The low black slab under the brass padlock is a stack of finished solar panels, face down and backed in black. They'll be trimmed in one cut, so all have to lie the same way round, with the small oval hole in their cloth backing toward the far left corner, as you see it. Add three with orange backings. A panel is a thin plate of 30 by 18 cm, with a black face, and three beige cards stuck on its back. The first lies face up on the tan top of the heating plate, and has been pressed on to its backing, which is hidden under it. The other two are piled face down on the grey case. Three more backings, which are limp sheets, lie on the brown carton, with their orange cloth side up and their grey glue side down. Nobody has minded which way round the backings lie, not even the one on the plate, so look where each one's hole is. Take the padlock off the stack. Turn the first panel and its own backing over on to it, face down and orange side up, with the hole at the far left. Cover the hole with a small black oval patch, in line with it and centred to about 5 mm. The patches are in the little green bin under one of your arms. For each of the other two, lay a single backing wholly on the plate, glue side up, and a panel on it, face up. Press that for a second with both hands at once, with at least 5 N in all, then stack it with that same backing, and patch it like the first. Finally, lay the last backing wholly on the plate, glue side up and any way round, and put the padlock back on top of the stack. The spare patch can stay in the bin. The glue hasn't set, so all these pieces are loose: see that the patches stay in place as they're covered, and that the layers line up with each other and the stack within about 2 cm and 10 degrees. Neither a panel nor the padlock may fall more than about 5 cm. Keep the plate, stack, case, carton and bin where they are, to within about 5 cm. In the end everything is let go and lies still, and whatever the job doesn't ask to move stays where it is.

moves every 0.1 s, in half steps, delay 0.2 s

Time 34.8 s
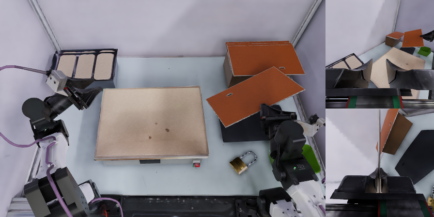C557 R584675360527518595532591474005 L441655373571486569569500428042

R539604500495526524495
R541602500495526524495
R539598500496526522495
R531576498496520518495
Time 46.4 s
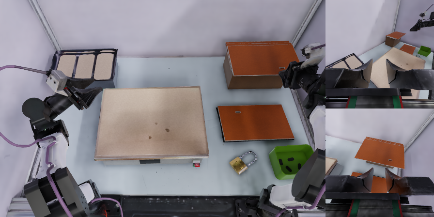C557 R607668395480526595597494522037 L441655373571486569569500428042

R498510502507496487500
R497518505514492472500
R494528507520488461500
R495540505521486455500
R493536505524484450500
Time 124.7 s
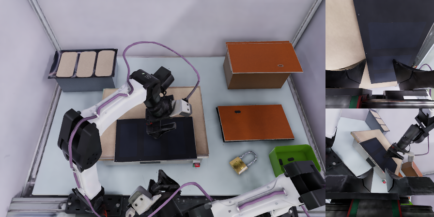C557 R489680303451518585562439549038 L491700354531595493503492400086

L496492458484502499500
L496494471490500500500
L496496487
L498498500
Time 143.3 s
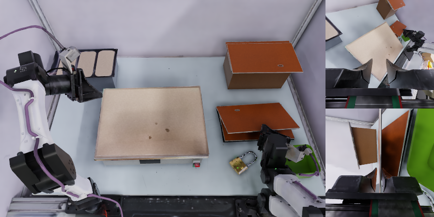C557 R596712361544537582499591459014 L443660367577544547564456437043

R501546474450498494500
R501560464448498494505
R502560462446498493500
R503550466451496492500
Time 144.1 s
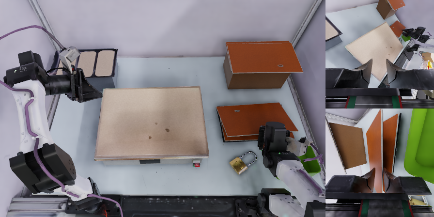C557 R596717359544559568500576435026 L443660367577544547564456437043

R506476450481496492500
R502466458480490490500
R500458467476482485500
R499466473474472478500
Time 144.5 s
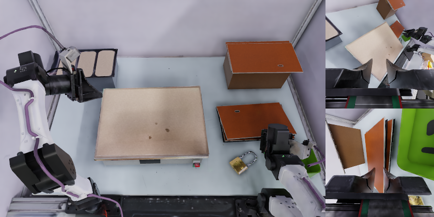C557 R597712354544559567501575433026 L443660367577544547564456437043

R497476475469462473500
R495488476467454469500
R494488480468448467500
R491484484470444465500
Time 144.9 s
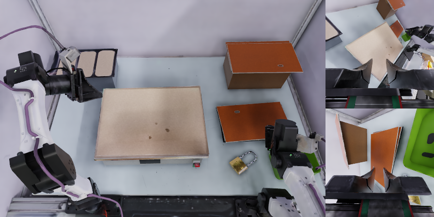C557 R598704354542558570515571431026 L443660367577544547564456437043

R488482487472442466500
R486480491473440464500
R486480491473440464500
R487482491473440464500
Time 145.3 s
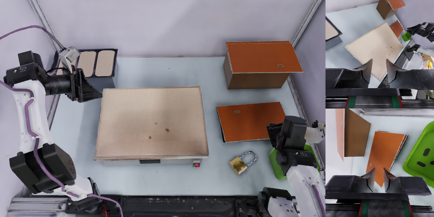C557 R598700354535557574540562433026 L443660367576544547564456437043

R487482491475440464500
R488484489474440466500
R486484489474440466500
R484484491474440466500
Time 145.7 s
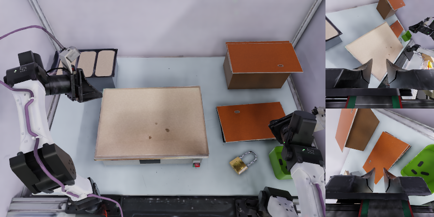C557 R599695354528556578561552441026 L443660367576544547564456437043

R484484491474440466500
R484482489476440467500
R486482489476440467500
R486482487476440467496
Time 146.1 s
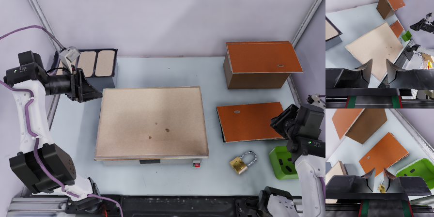C557 R599690356517559579583535456026 L443660367576544547564456437043

R484484489476440467500
R484484487476440469500
R484484487476442469500
R485484485476442469500
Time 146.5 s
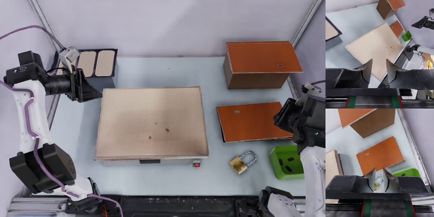C557 R599685357508561579595518476023 L443660367576544547564456437043

R485484485478442469500
R483494482480454480500
R484504480482468488500
R484512478485480495500
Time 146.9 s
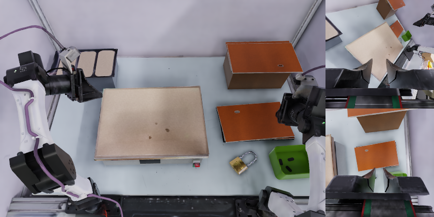C557 R599681358500565576600502498023 L443660367576544547564456437043

R486512479488486500500
R487508481489488502500
R487508483489490502500
R489506485491492502500
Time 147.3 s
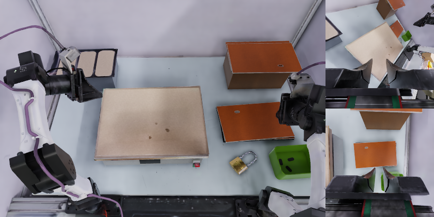C557 R598682357498567574600500503023 L443660367576544547564456437043

R492504490493496503500
R493504493
R496502497
hold
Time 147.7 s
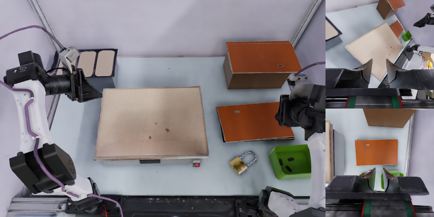C557 R597682355495570572600500506023 L443660367576544547564456437043

hold
hold
hold
R506488530513496498505
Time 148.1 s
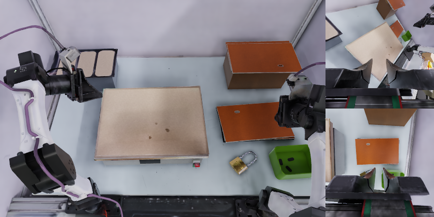C557 R597682355494570571600501507023 L443660367576544547564456437043

R512478560520494500505
R519468586531490498500
R520470573529492498500
R521460580535492497506
R521454586540490496507
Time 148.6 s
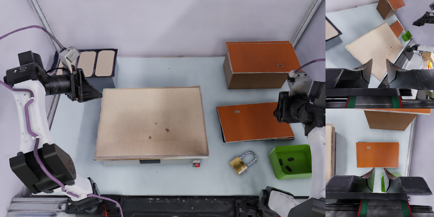C557 R598682362491566574600503509027 L443660367576544547564456437043

R525450599542490496505
R521458580533492497500
R520452582538492495505
R522446584542490494505
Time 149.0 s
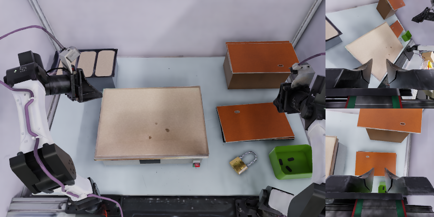C557 R601680373488557581599502513033 L443660367576544547564456437043

R524444593544490495500
R521452576535492497500
R517450567533492497500
R515448558531494496500
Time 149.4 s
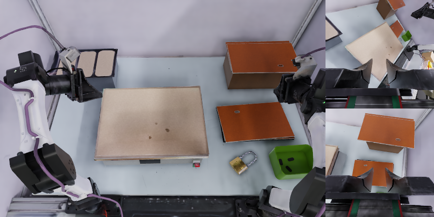C557 R603677384485546587598499518037 L443660367576544547564456437043

R516452554531496496500
R515460548527496497500
R514466540523498498500
R514468533520498500500
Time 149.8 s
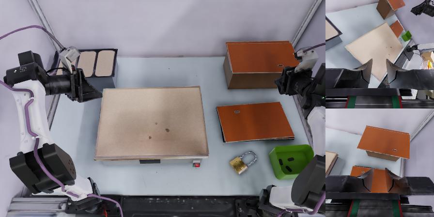C557 R604673391482537591598496521037 L443660367576544547564456437043

R512468531518500500500
R511470527518500502500
R511470527516500501500
R511472525516500501500
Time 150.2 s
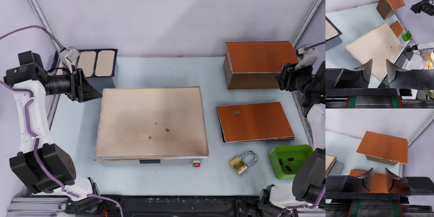C557 R605672395481532593597495522037 L443660367576544547564456437043

R511474518514500501500
R510478512512500500500
R509480508510502500500
R507482507508502500500
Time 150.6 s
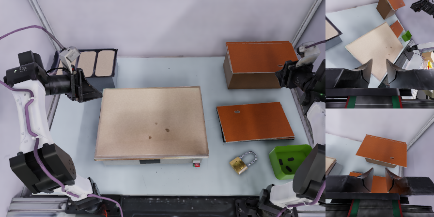C557 R606671397479529593597494523037 L443660367576544547564456437043

R507484507506502499500
R507486506506502499500
R507488506506502499500
R505492503
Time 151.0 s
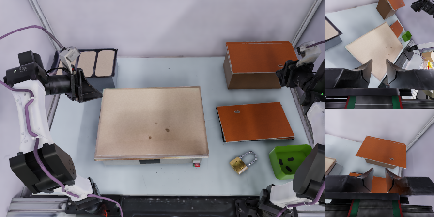C557 R606669398479527594597494523037 L443660367576544547564456437043

R504496501
hold
R500504498
R500504498
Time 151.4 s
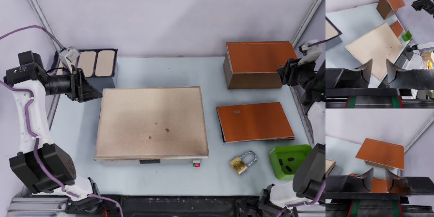C557 R607668398480525595597493522037 L443660367576544547564456437043

R500504498
R500506498
R500504498
R498506498
R498504500
R498504500
R498504500
R498504500
R498504500
R498504500
R498504498
R498504500
R500504498
R498512502505496487500
R497522505514492472500
R494528509520488459500
R496522511528484451500
R496506518533482446500
R496498520536480442500
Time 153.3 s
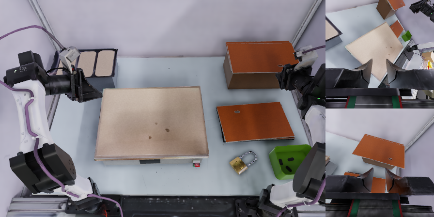C557 R607675398480525595595482525037 L443660367576544547564456437043

R492500521536480442500
R490506518536478442500
R488506518536478442500
R488506518536478442500
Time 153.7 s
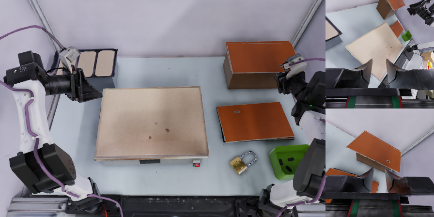C557 R607678399478519596587460528037 L443660367576544547564456437043

R489502516538480442500
R487502516539478440500
R487502516539478440500
R485502515539478440500
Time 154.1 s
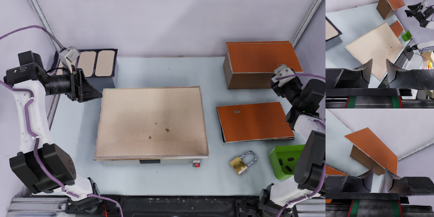C557 R607683401472512595570435529037 L443660367576544547564456437043

R485504511536480442500
R486504509536480442500
R486506509536480442500
R486508509536478442500
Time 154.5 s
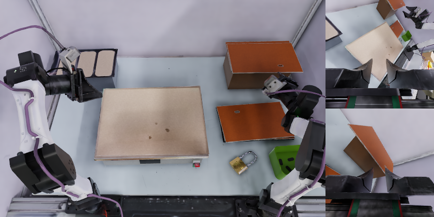C557 R606687404466508594552418526037 L443660367576544547564456437043

R486510507536478442500
R489512506536480442500
R493508507533482446500
R494506509530484451500
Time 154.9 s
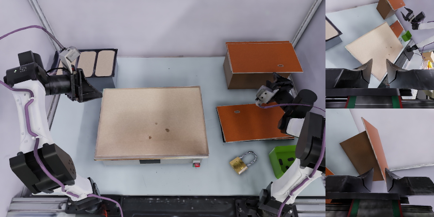C557 R603691406457504590525404516037 L443660367576544547564456437043

R495498515526488460500
R497490524523490468500
R502482531519494477500
R502478531515496485500
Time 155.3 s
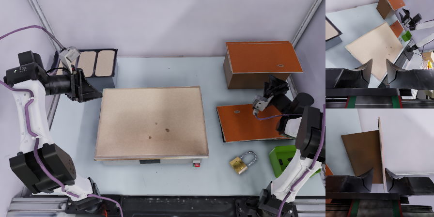C557 R602695407452505588508401509037 L443660367576544547564456437043

R499482526510498492500
R496488520507498495500
R498490520505498495500
R498490522
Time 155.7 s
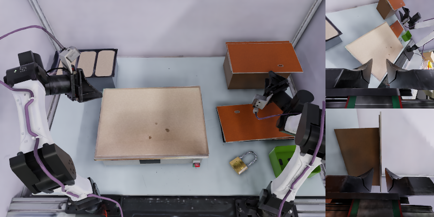C557 R604694411452503587501400504037 L443660367576544547564456437042

R499490526
R497494524
R498500518
R497504514
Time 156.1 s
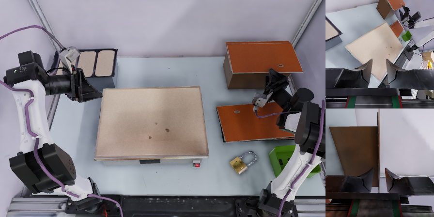C557 R604692413451501587500400502037 L443660367576544547564456437042

R498502510
R498500510
R500500510
R500500510
R500502508
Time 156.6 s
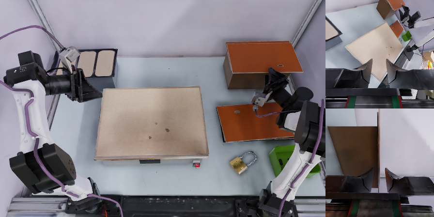C557 R603692414451502587500400502037 L443660367576544547564456437042

R501506504
R502506502
hold
hold
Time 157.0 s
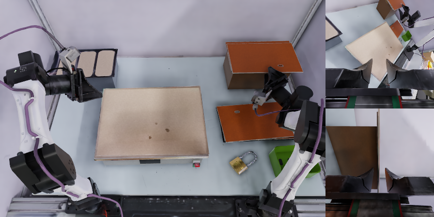C557 R603693414450502587499400502037 L443660367576544547564456437042

hold
hold
R500498500500500500463
R500498500500500500463
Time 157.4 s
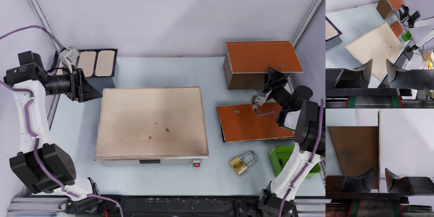C557 R603693415450502587499400502037 L443660367576544547564456437042

R500498500500502500475
hold
hold
hold
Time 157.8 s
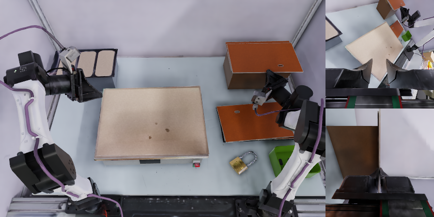C557 R603693415450502587499400502003 L443660367576544547564456437042

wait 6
R500476498
R501450496
R495422493500498502497
R490398490502494500497
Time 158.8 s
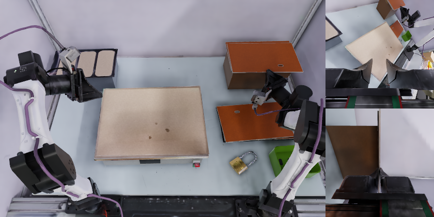C557 R603692415451503587499400503003 L443660367576544547564456437042

R489412492504494499497
R473420482506488499497
R455432469504482499497
R450444465504478499497
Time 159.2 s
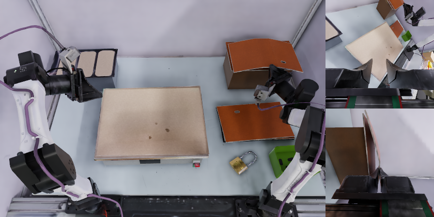C557 R603681413451504587500400504003 L443660367576544547564456437042

R434448452504472499497
R426462442504468499497
R415474434502464500497
R433480450502472500497
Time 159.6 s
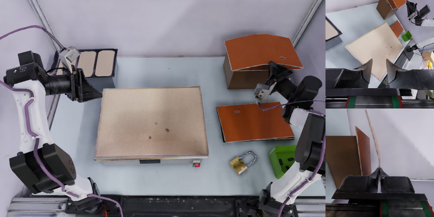C557 R596675408445503583499400503003 L443660367576544547564456437042

R431474447504470499497 L513500505493502494500
R430474443504470499497 L527500507484504487500
R420476433502466500497 L538500512477504481500
R433476446504470501497 L534498511481504484500
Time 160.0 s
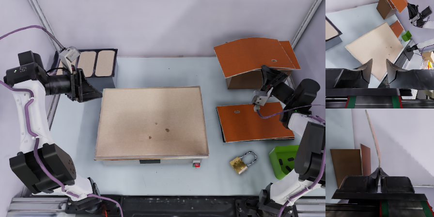C557 R587673401436503576499400504003 L443660368577544546564454438042

R432476443504470499497 L539494510480506480500
R432482441502468500497 L540488512480506478500
R420484431500466500497 L548488514477508473500
R434482444502470500497 L543492511480506478500
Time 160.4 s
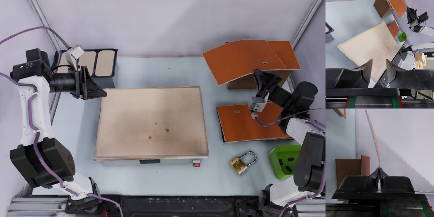C557 R578671394427503569499400503003 L447661369580544541560444443042

R434482444502470500497 L543490509478506477500
R434486442500470500497 L543486511478506475500
R424490432498466500497 L549486512477506473500
R438488443500472500497 L541490510480506476500
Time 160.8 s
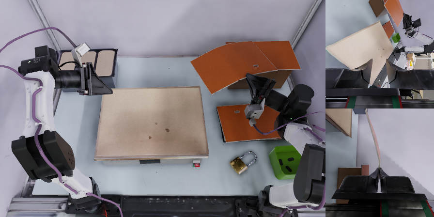C557 R568668386419502559499400501003 L452661371585541534553433449042

R438486443500470500497 L541490510480506476500
R438492443498470500497 L543488511478506475500
R428494434498468502497 L550490514475508473500
R440494443498472500497 L541492510480506478500
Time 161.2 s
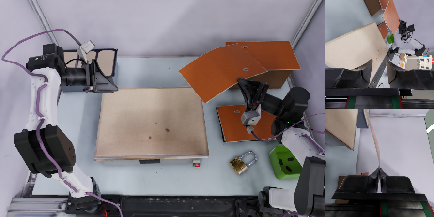C557 R559665379413502549498400501003 L457661372589536529546424455042

R440492441500472500497 L541490510480506476500
R440490441498472500497 L541488510478506475500
R430488433498468500497 L549492512473508472500
R442492443498472500497 L541498508476508477500
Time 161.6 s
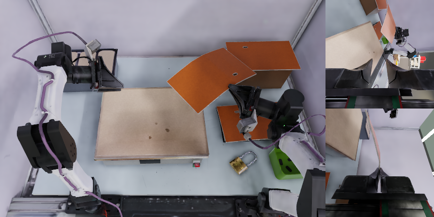C557 R550663371408502539498400501003 L462660374592531524539416461042

R446494444498472500497 L541500508475508474500
R444498446498474500497 L541498508473508474500
R433496438498470500497 L547496509471508472500
R444494444498474500497 L539498508476508477500
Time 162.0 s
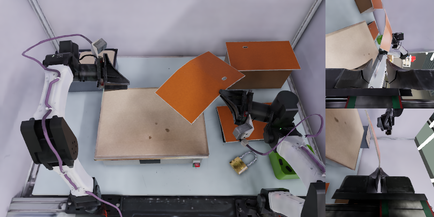C557 R541661364404502528498400500003 L467659375594526520531410469042

R456494454498478500497 L539498510476508477500
R463496462498482500497 L536494511478508477500
R463494462498482500497 L539496510477510475500
R462492464500482500497 L537494508480510478500
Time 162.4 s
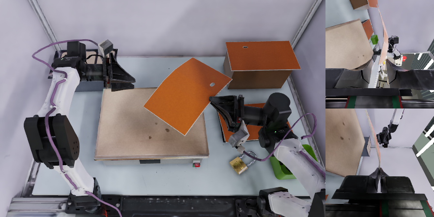C557 R532660356401502515498400501003 L473660377597518515521404481042

R478490475502488500497 L528490504487508483500
R485490485502492500497 L526484503491506484500
R488490487502494500497 L524482501493506484500
R488490487502492502497 L527484497491508486500
